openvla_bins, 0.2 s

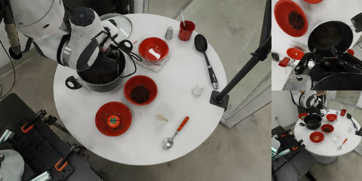R -132 -140 862, 5 20 98, -100 -3 6, 68. Camera 871, -1 -45 -89

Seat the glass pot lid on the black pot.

123 86 148 142 132 133 197
